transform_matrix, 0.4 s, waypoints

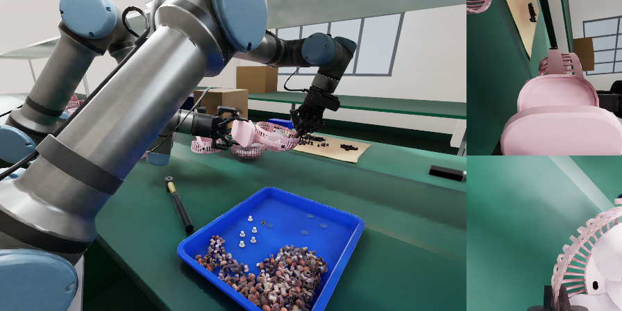R 746 -142 147, -26 23 -94, -82 47 34, 6. L 574 -62 170, 92 -33 -20, 15 -16 98, 80. Camera 162 -717 365, 46 82 -34, 87 -49 0
right matrix: -0.516 -0.816 -0.261 0.746 -0.854 0.466 0.230 -0.142 -0.066 0.341 -0.938 0.147; gripper: 0.006
left matrix: 0.355 0.151 0.922 0.574 0.930 -0.161 -0.332 -0.062 0.098 0.975 -0.198 0.170; gripper: 0.080

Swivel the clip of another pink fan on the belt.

right matrix: -0.516 -0.814 -0.266 0.745 -0.854 0.466 0.231 -0.141 -0.064 0.347 -0.936 0.146; gripper: 0.000
left matrix: 0.355 0.150 0.923 0.559 0.930 -0.160 -0.332 -0.056 0.098 0.976 -0.196 0.173; gripper: 0.088
